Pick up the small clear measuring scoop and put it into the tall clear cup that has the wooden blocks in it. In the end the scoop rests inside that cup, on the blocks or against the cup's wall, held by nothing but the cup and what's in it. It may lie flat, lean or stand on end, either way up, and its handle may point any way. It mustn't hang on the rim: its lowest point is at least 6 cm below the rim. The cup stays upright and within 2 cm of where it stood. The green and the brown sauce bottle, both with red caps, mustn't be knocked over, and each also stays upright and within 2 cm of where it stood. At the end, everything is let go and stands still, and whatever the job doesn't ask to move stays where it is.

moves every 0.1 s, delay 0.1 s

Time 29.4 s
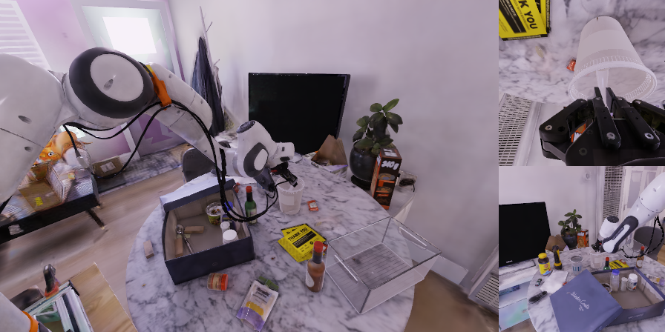C529 R538621422551583523456501590013e432509345

R504509509
R503507508
R503507508
R503507508
R503507507
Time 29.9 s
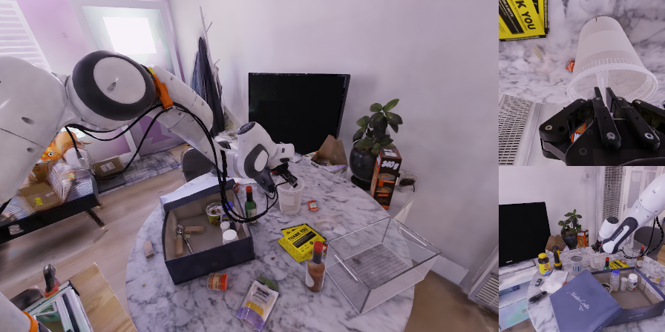C529 R538621423551583524457500590013e433511345

R503505505
R502503502
hold
hold
R499498500
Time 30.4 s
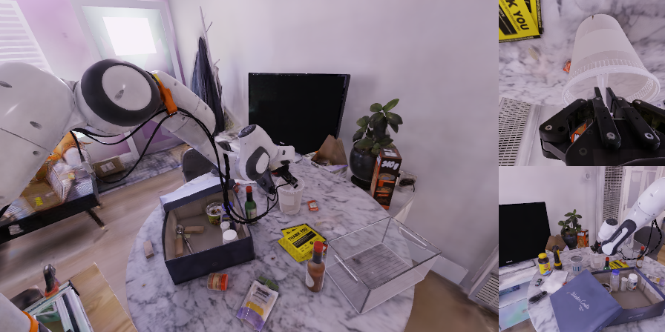C529 R539623424551582525458499591013e433513346

R499498499
R499499499
R498499498
R498499498
R498499498
R498499498
R498499498
R499498498499500501515
R499498498500500500515
R499497498500500500515
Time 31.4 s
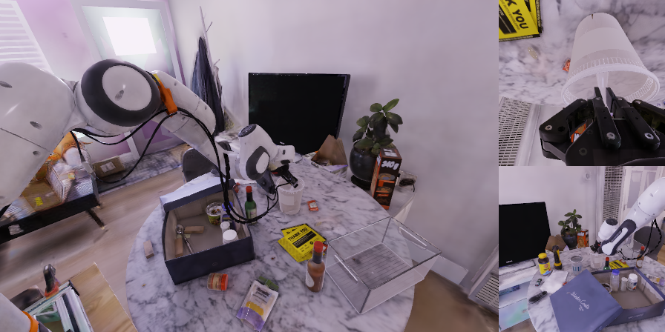C529 R539623425551582525458499591021e433513346

R499497498500500500507
R499489498
R498482498499500501500
R498467497497500504500
R497456496494499508500
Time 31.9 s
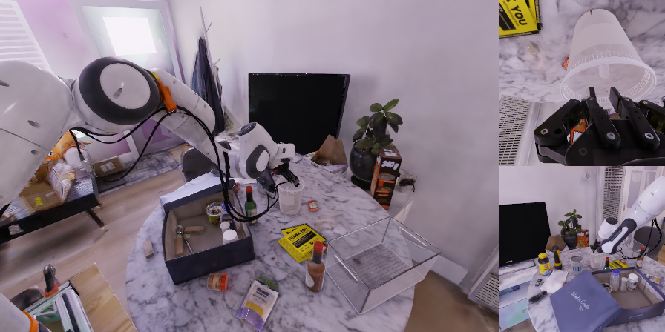C529 R540619426551582525458498591028e433510344

R496449495492499513500
R496445496491499516500
R497446497491498518500
R497449498490498519500
R498468500493498514500
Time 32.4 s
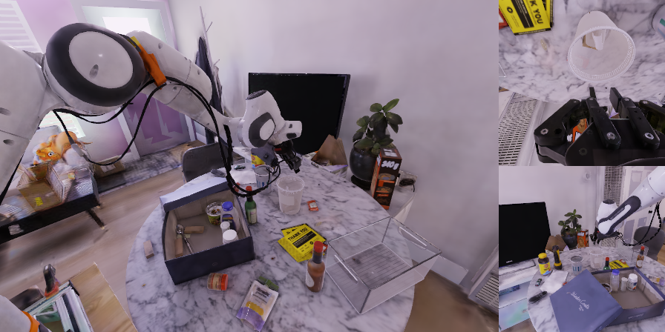C529 R539599423536592516459500591028e434501338

R499485503496498509500
R498501505499498505500
R496510505499498504500
R496511505499498503500
R498509505499499503500
